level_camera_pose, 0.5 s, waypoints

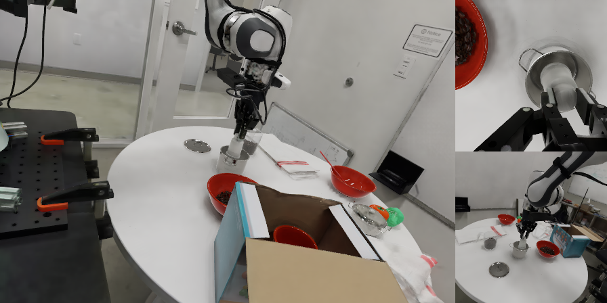R 118 296 761, -2 100 -2, -35 1 94, 27. Camera 429, 12 43 90, 96 -26 0
R530574440498600498465501594027

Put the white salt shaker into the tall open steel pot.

R531587442500600500465500594000
